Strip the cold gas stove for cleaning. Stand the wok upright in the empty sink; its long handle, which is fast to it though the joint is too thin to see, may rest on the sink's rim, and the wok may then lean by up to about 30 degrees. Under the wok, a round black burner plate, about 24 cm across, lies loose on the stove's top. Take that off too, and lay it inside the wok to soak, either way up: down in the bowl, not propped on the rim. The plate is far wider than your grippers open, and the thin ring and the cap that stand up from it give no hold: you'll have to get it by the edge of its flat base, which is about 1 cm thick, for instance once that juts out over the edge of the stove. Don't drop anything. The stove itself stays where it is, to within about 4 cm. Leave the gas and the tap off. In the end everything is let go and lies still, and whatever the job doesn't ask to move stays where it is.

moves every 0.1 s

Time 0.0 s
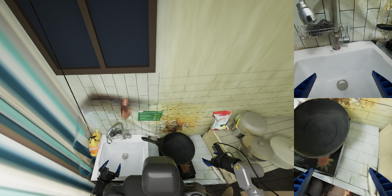C547 R607747330476582552593503538102e618702231 L424779328524528593597497476102e440742207

L505500502501503502460
L510499504503506504460
L521499509505513509464
L529498513507518513483e475505508
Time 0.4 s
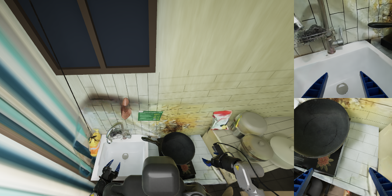C547 R607747330476582552593503538102e618702231 L430779330533526591593509464056e437745210

L538498517510523516494e467508513
L543499517511526518500
L545497519511527519500
L545497519511527519500
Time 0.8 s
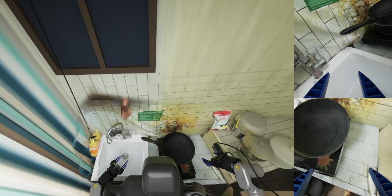C547 R607747330476582552593503538102e618702231 L448778336558525578567539437053e424750219

L545497518511527519500
L545498518511527519500
L545497518512528520500
L545497518512528520500
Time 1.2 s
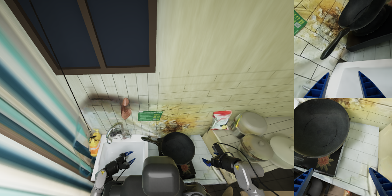C547 R607747330476582552593503538102e618702231 L466778342577533555525564428053e410755238

L545497518512527520500
L545497518512527519500
L544497518512528519500
L543496519512528520500
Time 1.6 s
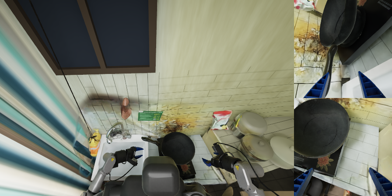C547 R607747330476582552593503538102e618702231 L484778349582548530478576439053e403756268

L544496519512527520500
L544496519512527520500
L544496518512528520500
L544496519512528520500
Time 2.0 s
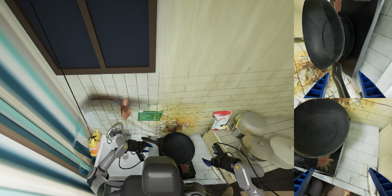C547 R607747330476582552593503538102e618702231 L502778356573568509437572470053e410750300

L540496517511525518500
L536496515510521515500e531461556
L524498510506514511500e518464538
L513500507504509508500
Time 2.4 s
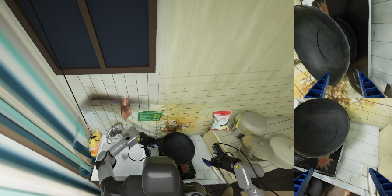C547 R607747330476582552593503538102e618702231 L514777360561580501421561497053e421739320

L506500503502505504500
L503500500
hold
hold
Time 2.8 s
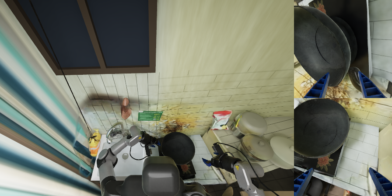C547 R607747330476582552593503538102e618702231 L515777361559581500419559500053e424737322

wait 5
L503504499500500501500
L506509499500500503500
L511518500499500505500
L515524501499500507500e515489512
